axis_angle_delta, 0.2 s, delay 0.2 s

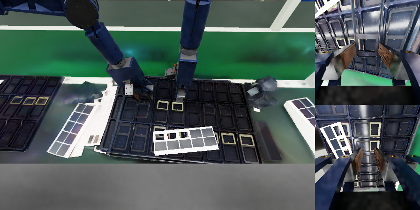R 328 -69 150, 0 0 -100, 99 -12 0, 25. L 357 57 98, 4 -30 -95, 14 94 -30, 48. Base. Head 0 57. Camera 22 2 559, 55 1 -84, 0 -100 -1

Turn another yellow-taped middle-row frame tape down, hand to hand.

right position: 0.5 -0.9 -1.7; gripper: 2.6
left position: 0.3 -0.2 -1.8; rotation: 0.95 -0.30 0.12 10.2; gripper: 4.3
base: 0.0 0.0 0.0
head: 0.0 -0.1
